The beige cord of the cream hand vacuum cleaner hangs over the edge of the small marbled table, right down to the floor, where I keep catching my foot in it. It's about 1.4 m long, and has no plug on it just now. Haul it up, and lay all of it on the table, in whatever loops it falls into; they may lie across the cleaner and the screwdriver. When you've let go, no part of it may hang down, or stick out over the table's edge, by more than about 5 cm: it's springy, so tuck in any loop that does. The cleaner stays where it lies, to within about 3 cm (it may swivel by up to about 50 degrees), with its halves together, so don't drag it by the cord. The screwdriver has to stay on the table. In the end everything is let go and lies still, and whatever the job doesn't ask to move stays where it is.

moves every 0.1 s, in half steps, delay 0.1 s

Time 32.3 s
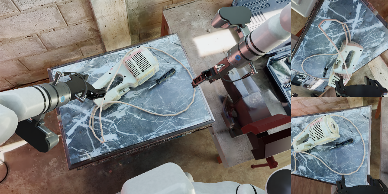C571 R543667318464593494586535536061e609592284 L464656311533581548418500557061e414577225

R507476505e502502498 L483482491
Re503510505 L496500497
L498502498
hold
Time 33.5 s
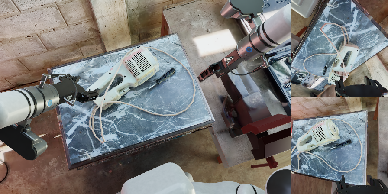C571 R545662319464593495586535536061e609591282 L461652309532581549417499556061e413575219

hold
hold
hold
hold
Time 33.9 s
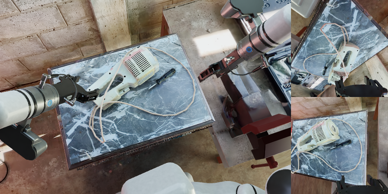C571 R545662319464593495586535536061e609591282 L461652309532581549417499556061e413575219

done
